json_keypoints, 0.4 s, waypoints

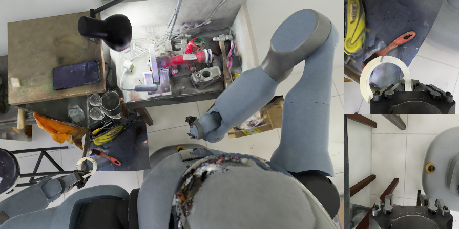R 228 -36 290, 15 19 -97, -98 -10 -17, 55. L 62 511 110, 9 -17 -98, -93 -37 -2, 14. Camera 117 52 1249, 19 -2 -98, -13 -99 0
{"right": {"points": [210.6, -58.6, 406.6, 264.9, -32.1, 296.4, 191.6, -39.4, 283.9]}, "left": {"points": [51.0, 531.9, 227.8, 45.8, 504.8, 109.8, 77.6, 517.3, 110.4]}}

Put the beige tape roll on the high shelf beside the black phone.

{"right": {"points": [210.6, -58.6, 406.6, 265.4, -32.0, 296.5, 191.2, -39.3, 283.8]}, "left": {"points": [83.5, 505.6, 373.5, 87.3, 480.3, 255.8, 105.7, 488.2, 256.4]}}
